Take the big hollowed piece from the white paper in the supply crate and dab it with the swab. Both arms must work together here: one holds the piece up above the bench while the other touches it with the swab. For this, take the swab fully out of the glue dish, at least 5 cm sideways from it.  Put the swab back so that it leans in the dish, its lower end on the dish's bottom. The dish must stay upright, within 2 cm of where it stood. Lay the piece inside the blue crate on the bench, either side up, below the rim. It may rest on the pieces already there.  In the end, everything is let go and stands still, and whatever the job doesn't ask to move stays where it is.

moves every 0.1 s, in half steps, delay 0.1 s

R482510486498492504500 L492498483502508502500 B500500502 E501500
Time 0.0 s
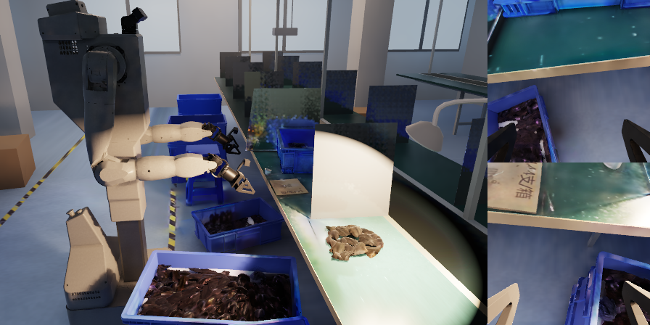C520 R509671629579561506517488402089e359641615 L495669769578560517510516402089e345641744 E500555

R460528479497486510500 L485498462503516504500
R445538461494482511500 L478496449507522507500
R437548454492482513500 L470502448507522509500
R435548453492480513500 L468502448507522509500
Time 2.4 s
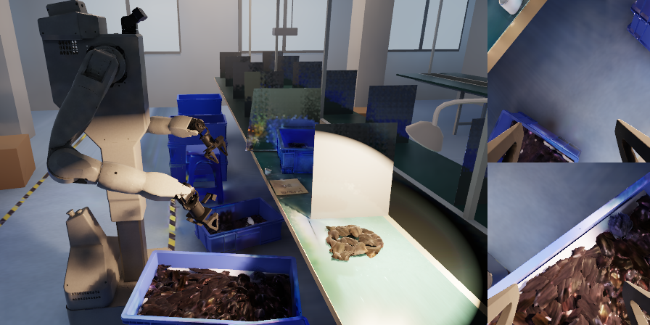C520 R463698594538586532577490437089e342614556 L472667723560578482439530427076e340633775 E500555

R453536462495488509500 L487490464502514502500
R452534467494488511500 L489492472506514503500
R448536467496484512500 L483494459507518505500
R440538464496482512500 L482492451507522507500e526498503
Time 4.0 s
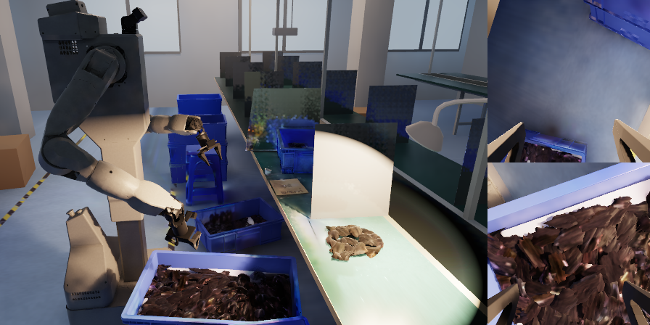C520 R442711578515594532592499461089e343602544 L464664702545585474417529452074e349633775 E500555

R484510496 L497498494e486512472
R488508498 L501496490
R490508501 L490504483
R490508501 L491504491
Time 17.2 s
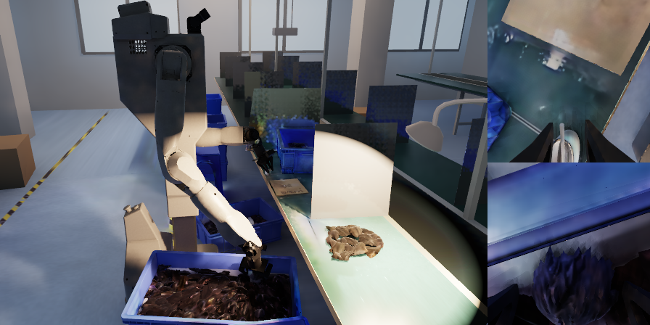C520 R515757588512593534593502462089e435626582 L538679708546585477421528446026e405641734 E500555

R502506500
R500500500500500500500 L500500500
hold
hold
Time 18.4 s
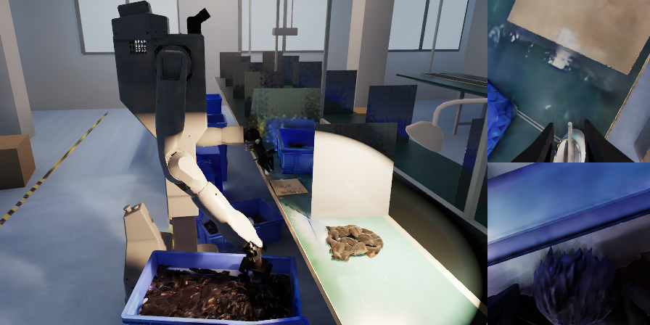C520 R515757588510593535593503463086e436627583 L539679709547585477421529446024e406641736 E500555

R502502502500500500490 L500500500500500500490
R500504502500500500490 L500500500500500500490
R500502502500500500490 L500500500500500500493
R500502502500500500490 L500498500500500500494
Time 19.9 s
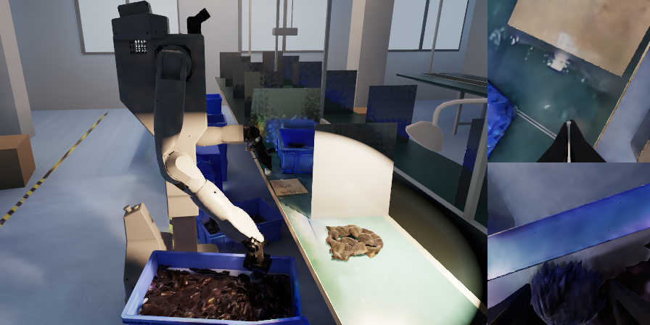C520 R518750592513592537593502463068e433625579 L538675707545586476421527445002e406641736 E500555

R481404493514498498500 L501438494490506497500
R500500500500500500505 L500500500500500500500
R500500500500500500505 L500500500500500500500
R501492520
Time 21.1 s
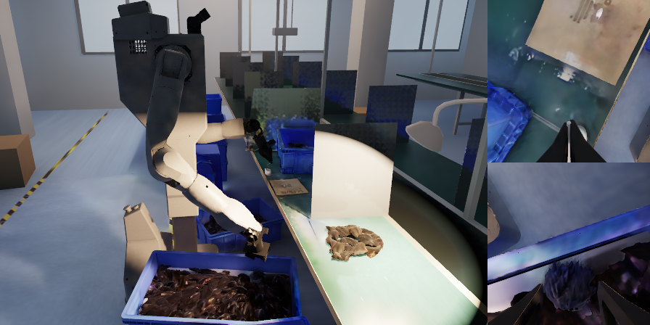C520 R518737593516589542593502462047e425619572 L539666706546585473420526446002e408641738 E500555

R500498498500500500505
hold
R500500500500500500505
hold
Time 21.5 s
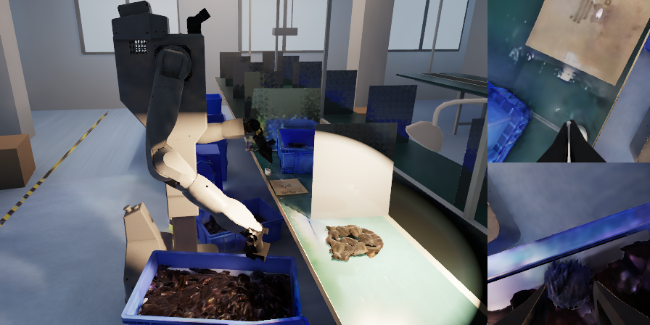C520 R518737592515589542593502462038e425619571 L539666706546584473420526446002e408641738 E500555

R500500502500500500505
R500500502500500500505
hold
R500500500500500500505
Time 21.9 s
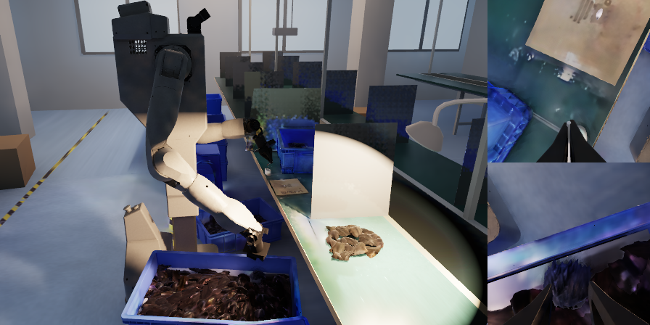C520 R518737592515589542592502462031e425619571 L539666706546584473420526446002e408641738 E500555

hold
R500502502500500500505
R500500500500500500505
hold
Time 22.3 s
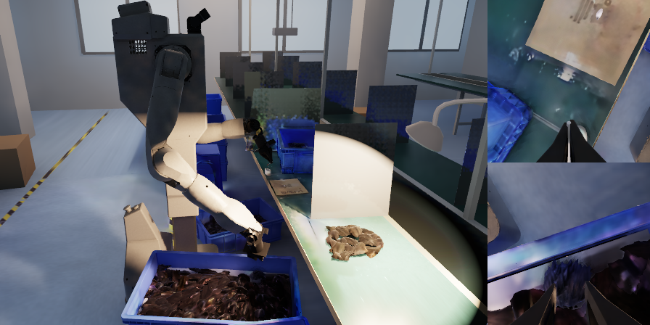C520 R518737592515589542592502462025e425619571 L539666706546584473420526446002e408641738 E500555

R500500500500500500505
hold
R500500500500500500505
R500500500500500500505
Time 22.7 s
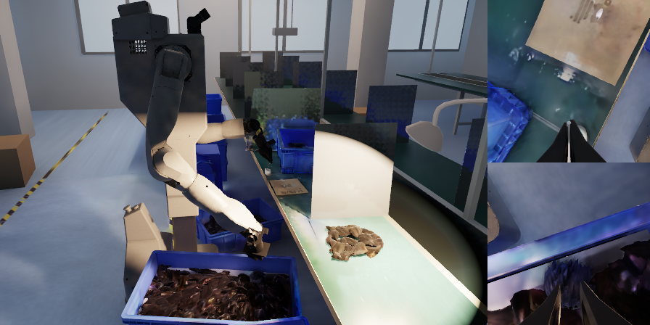C520 R518737592515589542592502462016e425619571 L539666706546584473420526446002e408641738 E500555

hold
R500500500500500500505
hold
R500500500500500500505
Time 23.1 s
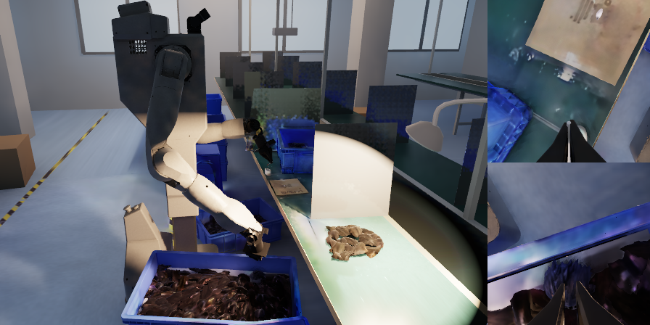C520 R518737592515589542592502462009e425619571 L539666706546584473420526446002e408641738 E500555

R500500500500500500505
hold
R500500500500500500505
hold
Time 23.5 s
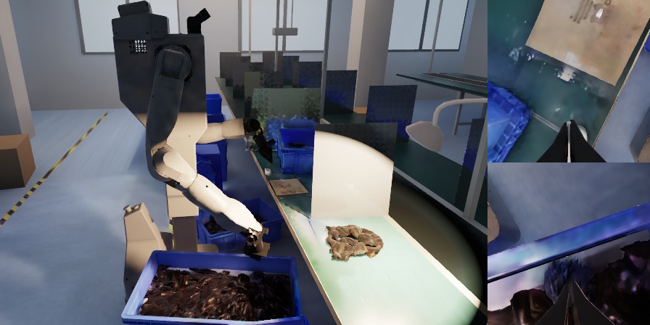C520 R518737592515589542592502462001e425619571 L539666706546584473420526446002e408641738 E500555

R500500500500500500505
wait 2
R499508496498500502540
R497516492496502501540
R498522486494504503540
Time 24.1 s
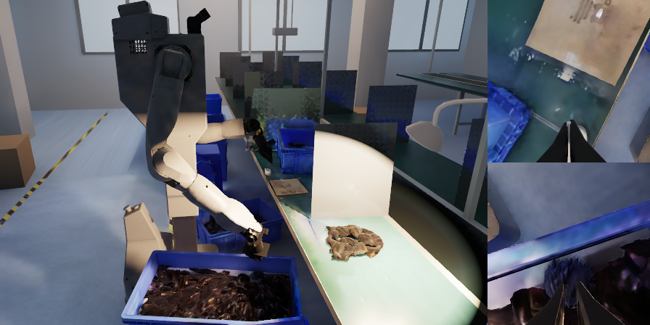C520 R517738591515590541592502462021e425619571 L539666706546584473420526446002e408641738 E500555

R497524490494504503540
R503520494494504501540
R504514497496504499528
R503510496498502500512
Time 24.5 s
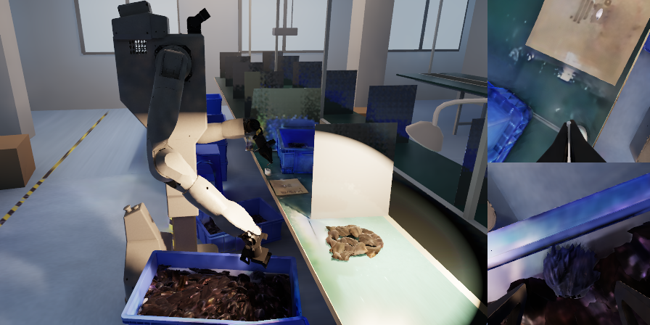C520 R516742588514592536591502459080e426620573 L539666706546584473420526446002e408641738 E500555

R503510496498502502500
R503512496496502501500
R506508499
R504508501
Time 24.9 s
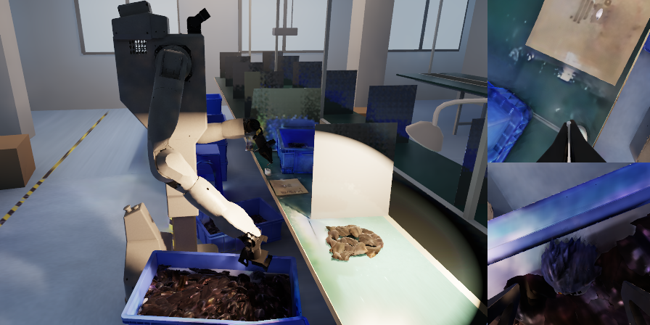C520 R515745587513593534591503458087e427621574 L539666706546584473420526446002e408641738 E500555

R503510496498502500500
R504506499
R504502503
R505500505
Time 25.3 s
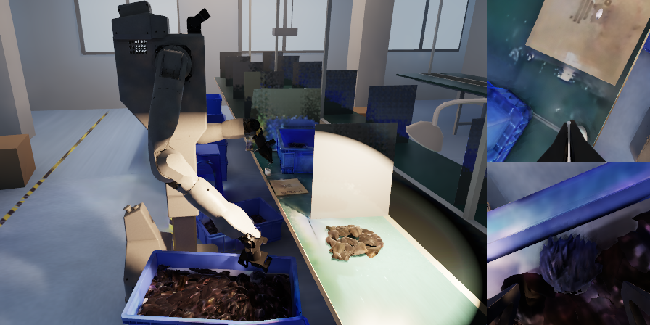C520 R515746586513593533590503457087e427622575 L539666706546584473420526446002e408641738 E500555

R506498503
R506498503
R506500503
R504500501
R504498503
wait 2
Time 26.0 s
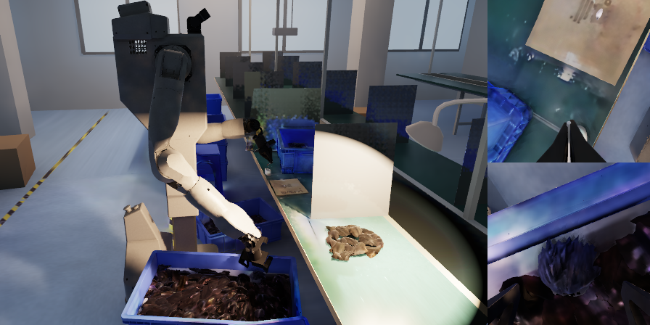C520 R515746586514593533590502457087e428622575 L539666706546584473420526446002e408641738 E500555

hold
R500506502
R499512504500498500500
R501514508502496500500
R503510510
R505508511502498498500
R503510510502496498500
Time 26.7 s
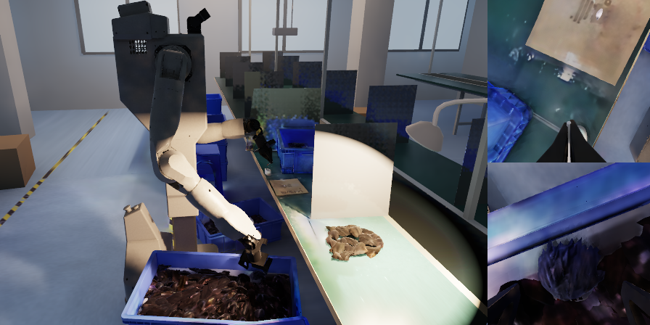C520 R515748587513593533591502458087e429623576 L539666706546584473420526446002e408641738 E500555

R501514510
R503512508
R505512507
R503512504
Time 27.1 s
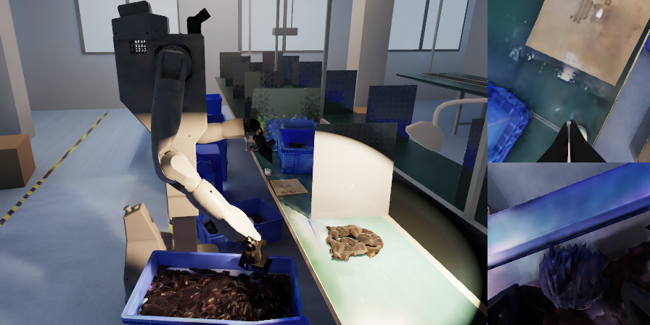C520 R515751588512593534591503460087e430624578 L539666706546584473420526446002e408641738 E500555

R502510502
R501510504
R502510502
R504510503
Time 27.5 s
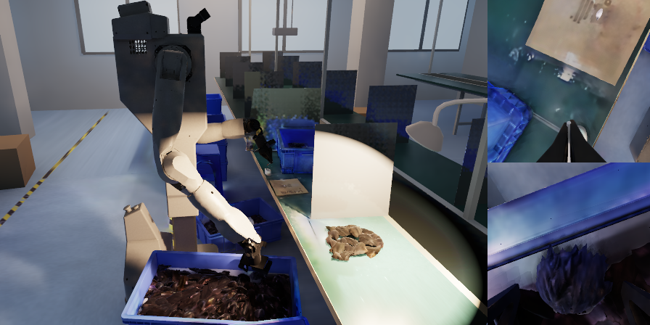C520 R515753588513593534591503459087e432625580 L539666706546584473420526446002e408641738 E500555

R503508504
R504506503
R501504504
R502504502
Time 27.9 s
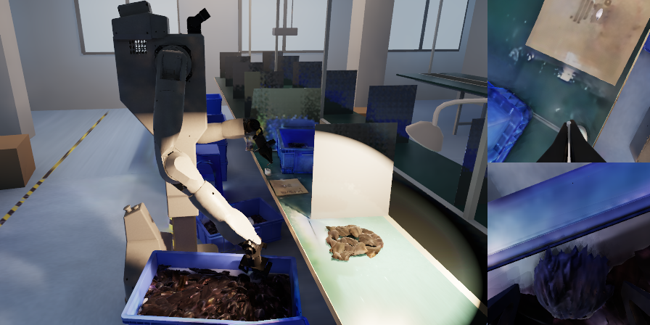C520 R515755589513593534591502459087e433626581 L539666706546584473420526446002e408641738 E500555

R502506502
R502506502
R503504504
R503504504
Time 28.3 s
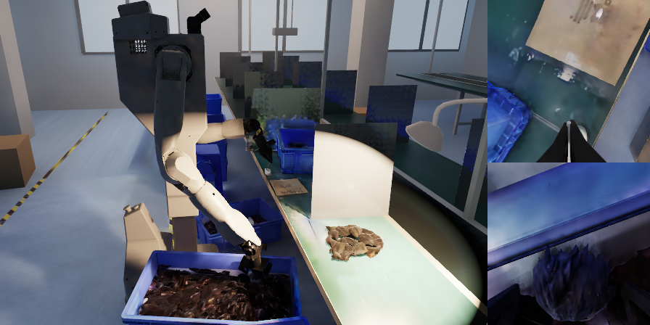C520 R515756588513593534591503459087e434626582 L539666706546584473420526446002e408641738 E500555

R501504504
R502504502
R502506502
R502506502
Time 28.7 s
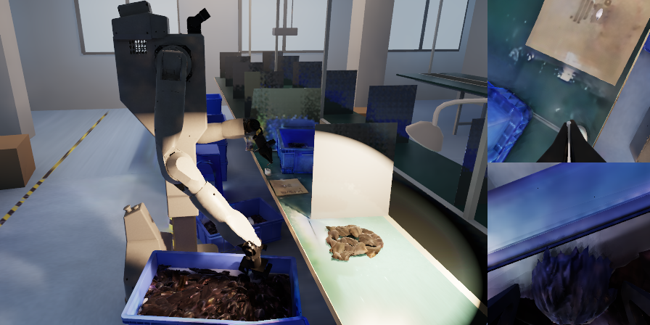C520 R515757589512593534591503459087e434627583 L539666706546584473420526446002e408641738 E500555

R501506504
R500500500
hold
hold
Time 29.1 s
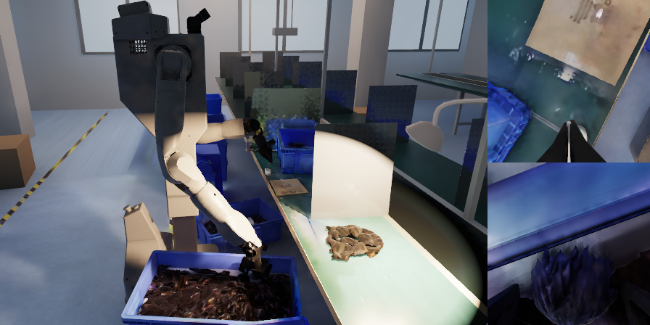C520 R515757588512593535592503460088e435627583 L539666706546584473420526446002e408641738 E500555

hold
R504500499502500502500
R504502499
R500504500501500506500
R500500500500500500500
R500500500
hold
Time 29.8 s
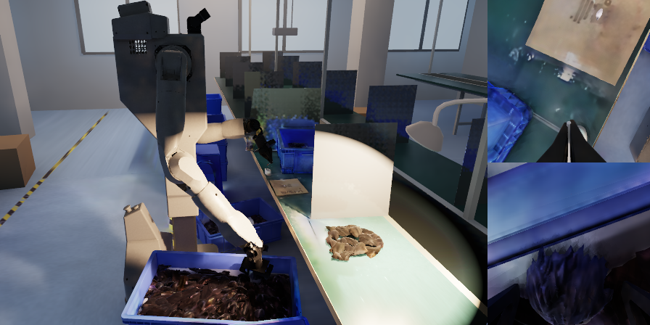C520 R516757588512593535591504460088e437627583 L539666706546584473420526446002e408641738 E500555

R494502501
hold
R498496502
R496494499
R492496503503500506500
R487500506505498509500
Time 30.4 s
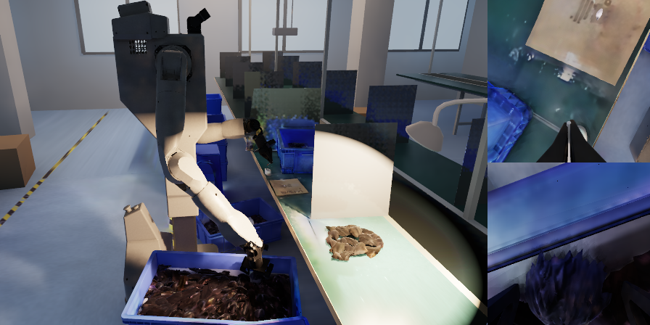C520 R516757589511593536592504460088e436627583 L539666706546584473420526446002e408641738 E500555

R496504503503500506500
R496508497
R497508496
R497510496
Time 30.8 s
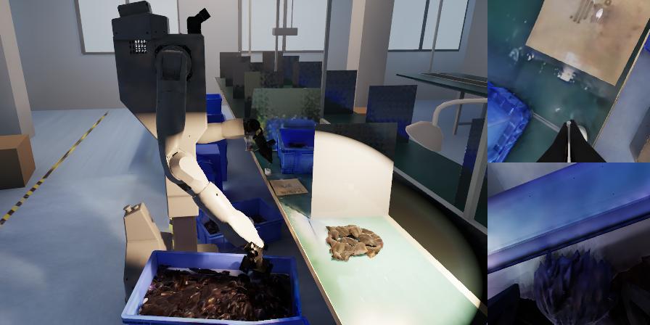C520 R515756589508592538592508461088e437627584 L539666706546584473420526446002e408641738 E500555

R494510497
R494508497
R496508497
R496510497
R496508497
R494508497
R494510497
R496508497
R496506497496502497500
R494504497494502497500
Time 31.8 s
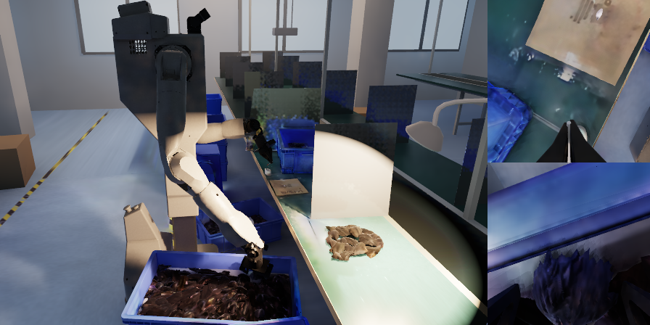C520 R516756589509592538592508461087e438627584 L539666706546584473420526446002e408641738 E500555

R494502501498502498495
R492502501500500502495
R494502499500500502490
R496500499500500502490
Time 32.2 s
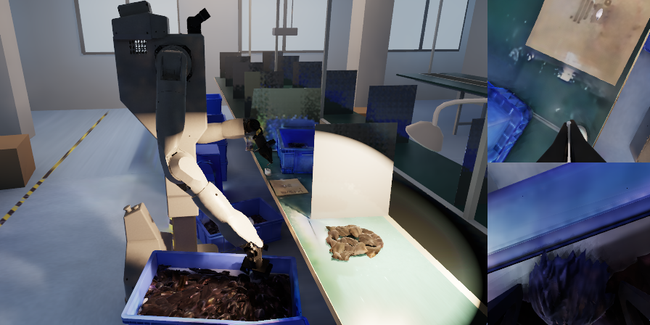C520 R516757589511592536592505460083e437627583 L539666706546584473420526446002e408641738 E500555

R496500499500500502490
R496500499500500502490
R496502499500500500490
R498502500500500500490
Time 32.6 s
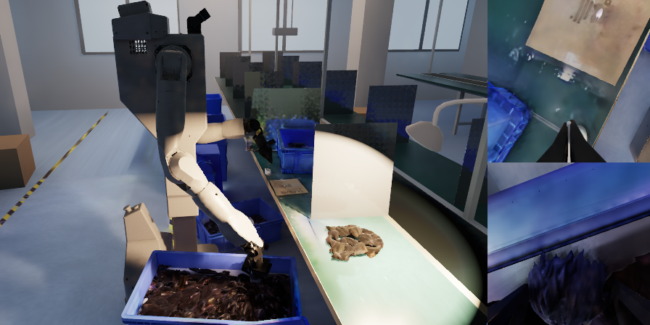C520 R516756589510592537592505461071e437627583 L539666706546584473420526446002e408641738 E500555

R496504499500500500490
R496504499500500500495
R496504499500500500490
R498504500498500500495
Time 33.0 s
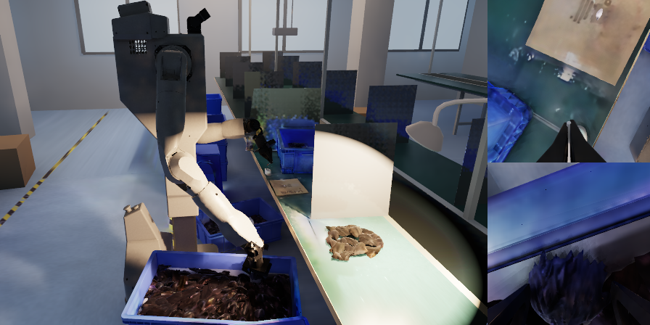C520 R516756589510592537592506461069e437627583 L539666706546584473420526446002e408641738 E500555

R496504499498500500495
R496504499498500500495
R496504499498500500505
R496504499
R496504499
R496504499
R496504499
R496504499
R496504499
R496504499500500500517
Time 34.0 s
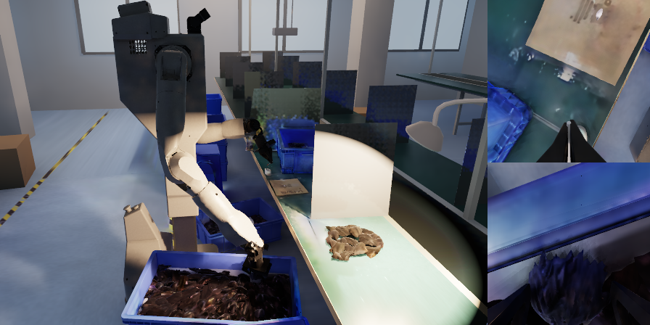C520 R516756589510592537592506461068e437627583 L539666706546584473420526446002e408641738 E500555

R496504499500500500517
R496504499500500500512
hold
hold
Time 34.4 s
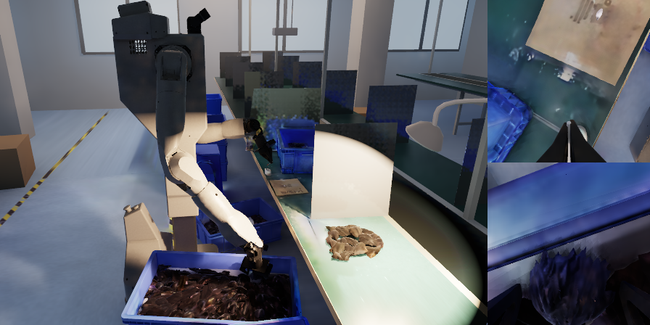C520 R516757589510592537592506461084e437627583 L539666706546584473420526446002e408641738 E500555

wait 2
R500502500498500498500
R498504500499500496500
R498504500
R498502502
R498502502
